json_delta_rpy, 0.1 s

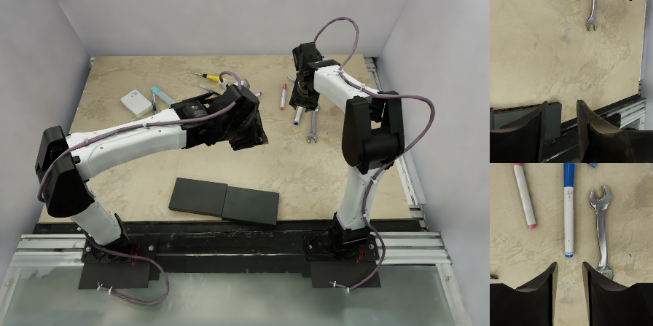R 439 -229 87, 49 -14 -86, -30 -95 -2, 29. L 239 -75 190, 54 -45 -72, -7 -87 49, 35. Camera -186 -36 830, 49 -1 -87, -1 -100 0

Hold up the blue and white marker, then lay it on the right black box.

{"right": {"position": {"x": -0.3, "y": -0.2, "z": -0.3}}, "left": {"position": {"x": 0.2, "y": -0.1, "z": 0.4}, "rotation": {"roll": -0.2, "pitch": 0.1, "yaw": 0.0}}}
